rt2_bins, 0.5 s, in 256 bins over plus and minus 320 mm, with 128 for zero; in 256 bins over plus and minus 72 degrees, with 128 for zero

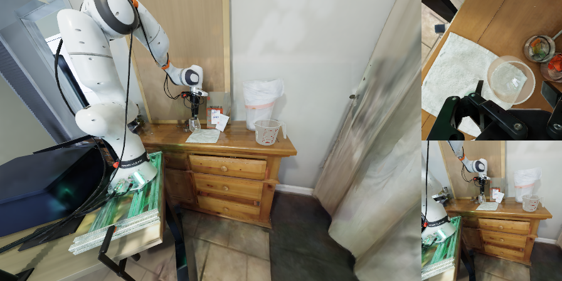R 370 305 119, -22 -1 -97, 1 100 -1, 88. Camera 232 -582 371, 24 86 -46, 94 -32 -10

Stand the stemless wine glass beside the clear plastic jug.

0 127 128 125 128 128 128 0
